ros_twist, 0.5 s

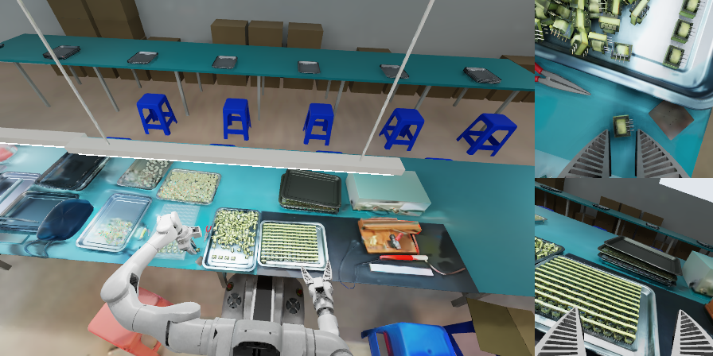R 365 -244 156, 93 4 -36, 15 -94 30, 119. L 450 414 14, 4 -13 -99, -94 -34 1, 32. Camera -93 -12 1260, 68 3 -74, 7 -100 3

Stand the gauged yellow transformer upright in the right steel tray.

right_twist: {linear: {x: 0.000, y: 0.000, z: 0.000}, angular: {x: 0.00, y: 0.00, z: 0.00}}
right_gripper: {position: 0.119}
left_twist: {linear: {x: -0.002, y: -0.002, z: 0.056}, angular: {x: 0.09, y: 0.07, z: 0.46}}
left_gripper: {position: 0.033}
